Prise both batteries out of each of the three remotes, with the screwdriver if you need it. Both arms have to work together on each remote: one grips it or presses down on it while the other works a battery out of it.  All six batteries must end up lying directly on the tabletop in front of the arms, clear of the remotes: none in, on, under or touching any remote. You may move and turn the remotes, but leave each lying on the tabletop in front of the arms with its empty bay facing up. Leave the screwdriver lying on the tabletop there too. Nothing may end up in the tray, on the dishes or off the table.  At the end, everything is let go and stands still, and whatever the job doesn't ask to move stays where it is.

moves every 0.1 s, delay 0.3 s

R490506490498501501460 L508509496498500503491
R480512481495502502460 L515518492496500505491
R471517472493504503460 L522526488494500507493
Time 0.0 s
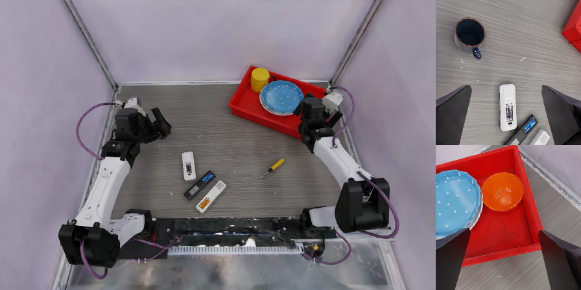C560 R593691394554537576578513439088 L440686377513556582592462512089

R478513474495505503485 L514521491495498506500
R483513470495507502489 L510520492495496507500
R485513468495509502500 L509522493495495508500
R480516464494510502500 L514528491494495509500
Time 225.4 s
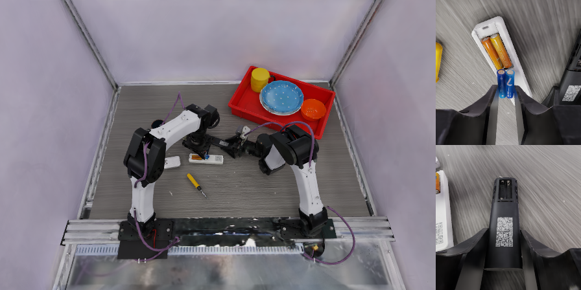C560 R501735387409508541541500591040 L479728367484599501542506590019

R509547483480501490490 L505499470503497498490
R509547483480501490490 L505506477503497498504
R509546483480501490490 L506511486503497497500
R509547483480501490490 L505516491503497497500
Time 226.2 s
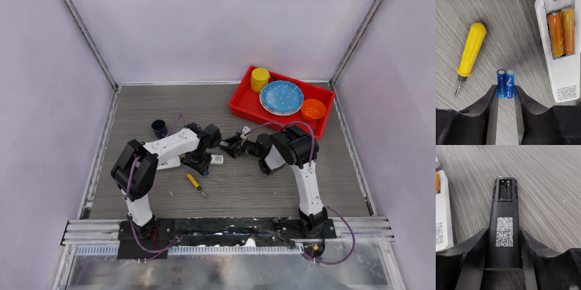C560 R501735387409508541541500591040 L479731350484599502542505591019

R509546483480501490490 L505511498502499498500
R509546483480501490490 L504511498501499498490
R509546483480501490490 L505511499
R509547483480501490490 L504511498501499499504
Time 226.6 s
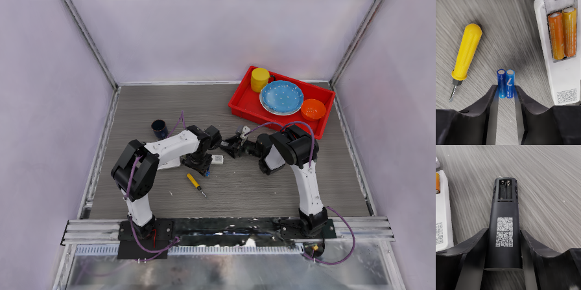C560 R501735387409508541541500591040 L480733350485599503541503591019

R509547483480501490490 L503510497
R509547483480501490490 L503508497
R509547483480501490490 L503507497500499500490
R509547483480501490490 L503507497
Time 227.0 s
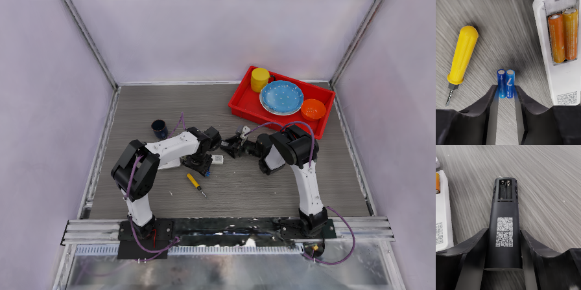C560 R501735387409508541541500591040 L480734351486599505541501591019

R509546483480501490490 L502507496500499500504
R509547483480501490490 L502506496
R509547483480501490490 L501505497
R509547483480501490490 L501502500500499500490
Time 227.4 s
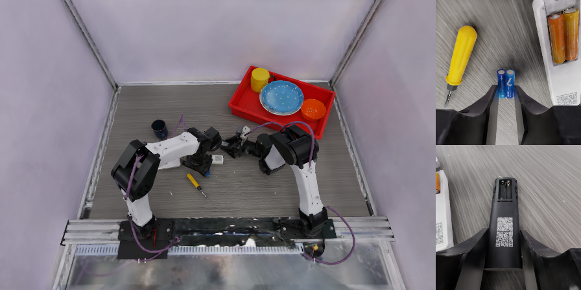C560 R501735387409508541541500591040 L481735351487599505541501591019

R509547483480501490490 L500501500500500500504
R509547483480501490490
R509546483480501490490
R509547483480501490490 L499500500499500500490
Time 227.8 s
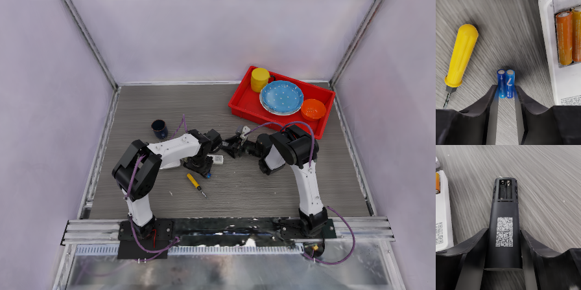C560 R501735387409508541541500591040 L481736350486599505541501591019

R507535487485500493520 L499499500499500500514
R505523492490500495520 L499499500499500500514
R502512496495500497518 L500484499499499500512
R500501502500501500500 L500469499500497500500
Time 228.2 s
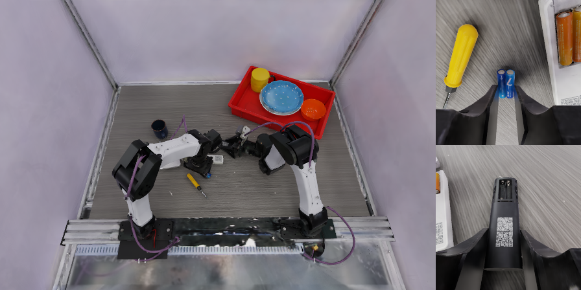C560 R501735387409508541541500591040 L481736350486599505540501591019

R501485502 L494457509500489500500
R501467501 L489449521501482499500
R500457500499501499460 L480458531502479498500
R498447499500500500460 L472471536501478499500
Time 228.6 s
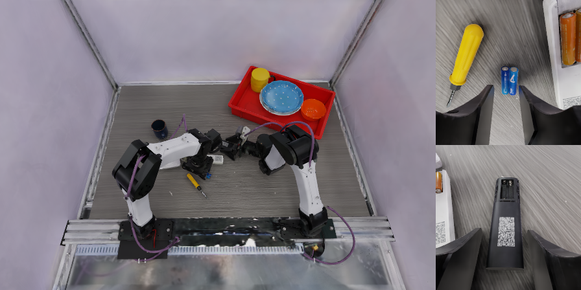C560 R501735386409508540541500591058 L480734349485599503540503592031

R496449499501499500461 L468483536500480499500
R490469485498492494488 L475496532500484499500
R484485473495486488493 L481509529500487499500
R478493463495480483500 L489511517499492500500
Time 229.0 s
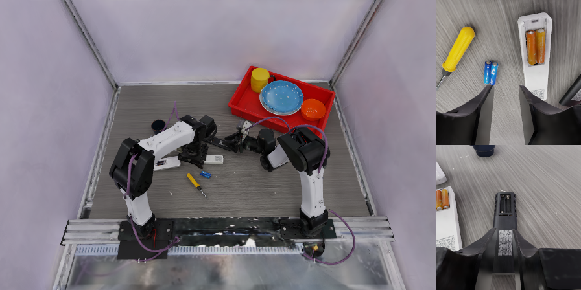C560 R502724387410508542542500591018 L476725359485599502522501598031

R472494455497475481500 L497505513501495499500
R470494451497472481500 L501498509502497498500
R473497450497472481500 L502495508502498498500
R481511459497477485500 L501495507502498498500
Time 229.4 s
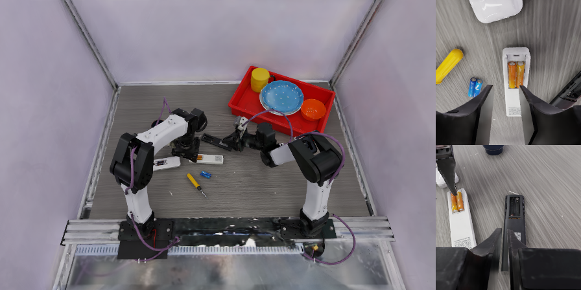C560 R499720382409520535536502593007 L469728365484599498510503599031

R488523468498483490500 L501495507502498498500
R495524478499488496500 L501495507502498498500
R495522486500491499500 L501495507
R495519488501492501500 L501496505
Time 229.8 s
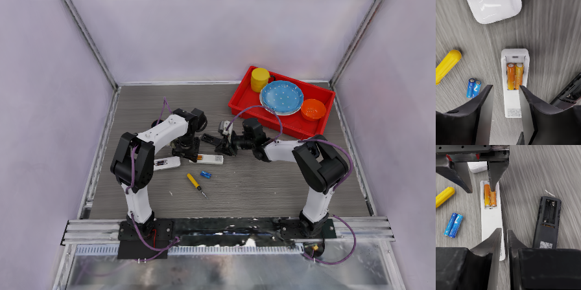C560 R492721371408537516518501598007 L469728366484599498510503599031

R493512491503493503500 L501498502
R492505492503493503500
R495506490501494501500
R499513486497495498500
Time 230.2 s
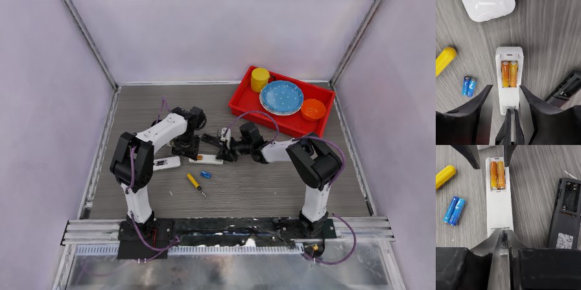C560 R493730369410542512515504599007 L470727367486599499508502600031

R502519484495495496500
R503522482494496495500
R505525481493496494500
R507528480492496493500
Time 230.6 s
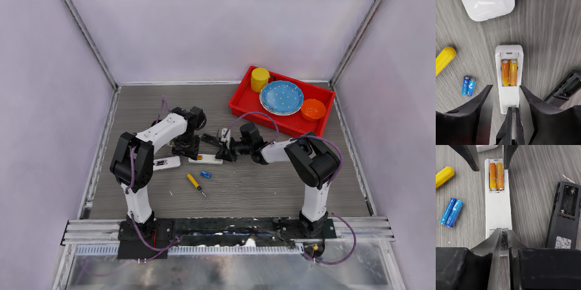C560 R492730369409540512514502599007 L470727367486599499508502600031

R508530479491496492500
R509533477490497491500
R510535476489497491500
R512538475488497490500
R512539475488497490500
R512538475488497489500
R512539475487497489500
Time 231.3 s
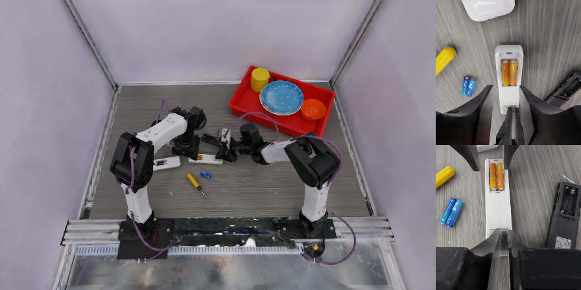C560 R492730369409540512514502599007 L470727367486599499508502600031

R512538475487497489500
R512538475488497490500
R512538475488497490500
R512538475488497490500
R512538475487497489500
R512538475487497489500
R512538475487497489500 L499504503501499500500
R512538475488497490500 L498507505
R512538476488497490500 L497510506502498500500
R512538475488497490500 L495511505
R512538475487497489500 L494514502
R512538475487498489500 L494514500
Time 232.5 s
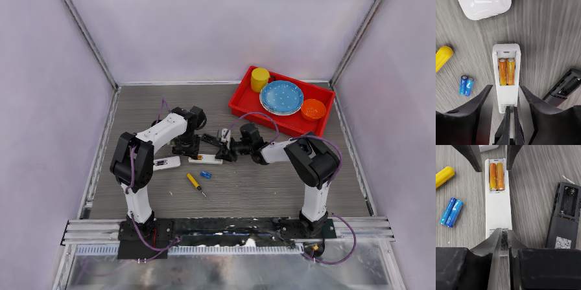C560 R492730369409540512514502599007 L470727368487599501508500600031

R512538475487498489500 L495516498
R512538475488497490500 L494514496497499502500
R512537475488497490500 L494512496497499502500
R512538475488497490500 L494510496497499502500
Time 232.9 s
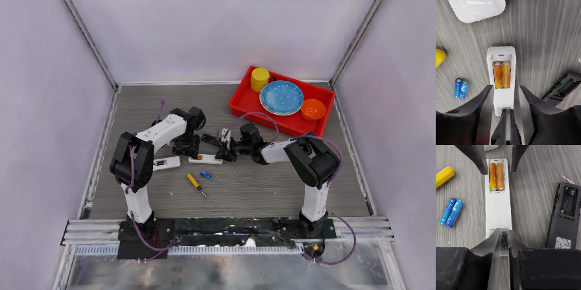C560 R492730369409540512514502599007 L470729369488599503507498600031

R512538475487497489500 L494510496497499502500
R512538474487497489500 L494510496497499502500
R512538475487497489500 L495509496497499502500
R512538475488497490500 L495509496497499502500
R512537475488497490500 L495508497497499502500
R512538475488497490500 L496507498497499502500
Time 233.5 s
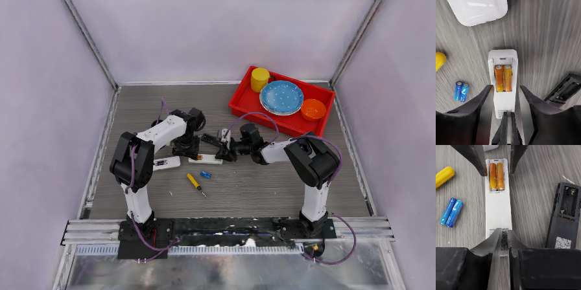C560 R492730369409540512514502599007 L470730369488599502507499600031

R512538475487497489500 L498504498
R512538475487497489500 L499501499
R512538475487497489500
R512538475488497489500
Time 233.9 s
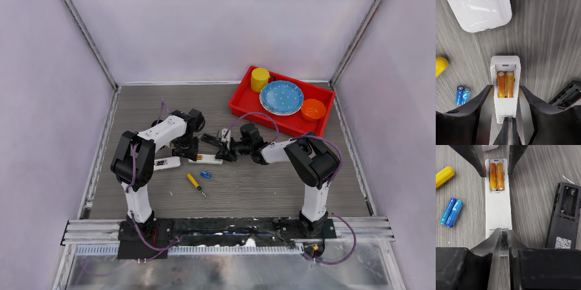C560 R492730369409540512514502599007 L469732369486599500506501600031

R512538475488498489500
R512538475488497490500
R512537475488497490500
R512538475487497490500
R512538474487497489500 L501498501
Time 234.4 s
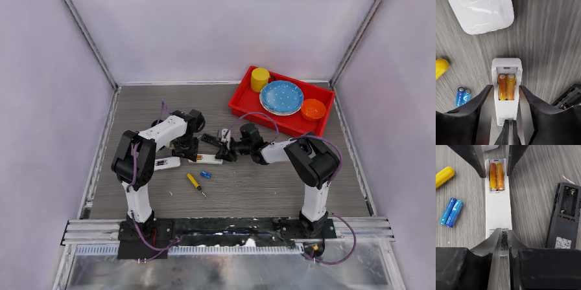C560 R492730369409540512514501599007 L468733368486599499506502600031

R512538475487497489500 L501498502
R512538475487498489500 L501498502
R512538475488497490500 L501498502
R512538475488497490500 L501498502
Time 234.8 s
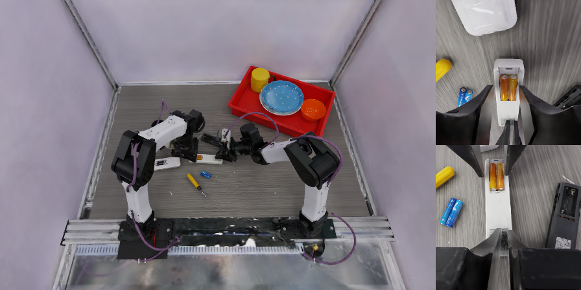C560 R492730369409540512514501599007 L468733368485599498505503600031

R512538475487497490500 L501499502
R512538474487497489500 L501499502
R512538475487498489500
R512538475487498489500
R512538475488497490500
R512537475488497490500
R512537475487497490500
R512538474487497489500 L501500500501501500490
R512538474487497489500 L502500500501500500490
R512538475488498489500 L502503500501500500492
R512538475488497490500 L501505501
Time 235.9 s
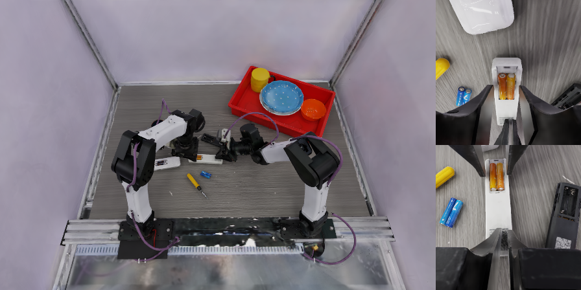C560 R492730369409540512514501599007 L468732368485599499505502600031

R512537475488497490500 L500509501
R512538475487497490500 L500512499
R512538474487497489500 L499513497499500500500
R512538475487497489500 L498514496
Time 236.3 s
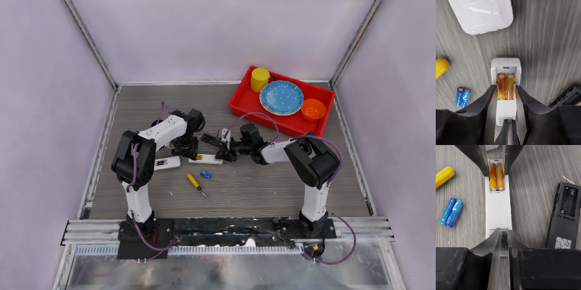C560 R492730369409540512514501599007 L468732369485599499505501600022

R512538475487498489500 L498513496
R512538475488497490500 L498513495
R512538475488497490500 L498512495
R512537475487497490500 L498512495
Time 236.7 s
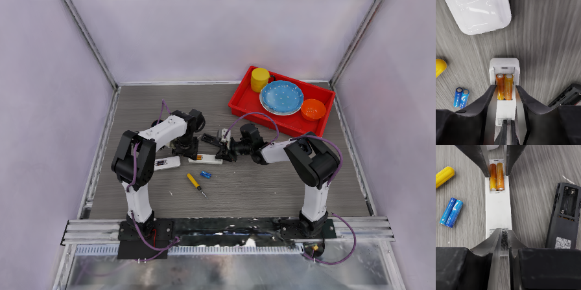C560 R492730369409540512514501599007 L468733369486599500505501600022

R512538475487497489500 L498512495498500501490
R512538475487497489500 L498512495498500501490
R512538475488498489500 L498511496498500501492
R512538475488497489500 L498511496498500501494
R512538475488497489500 L498511496498500501494
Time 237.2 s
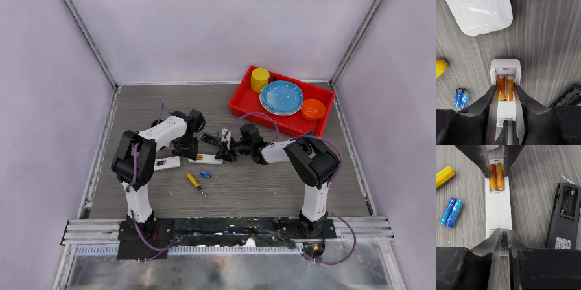C560 R492730369409540512514501599007 L468733369486599500505501600019

R512537475487497490500 L498511496498500501494
R512537475487497490500 L499500498499500501504
R512537475487497490500 L500489499499500500500
R512538475488497489500 L500478499
R512538476488498489500 L500467500
R512538475488498489500 L500469500
R512537475487497490500 L499476497
R512537475487497490500 L498484495499500500514
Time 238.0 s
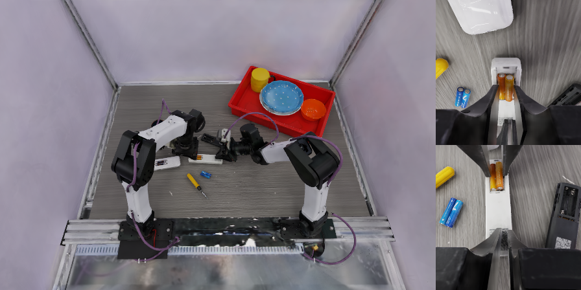C560 R492730369409540512514501599007 L468731369486599499505501600015

R512538475487497490500 L499485496
R512538475488498489500 L500485498501500499496
R512538476488498489500 L500485500502500499487
R512538475487498489500 L501487500502500499490
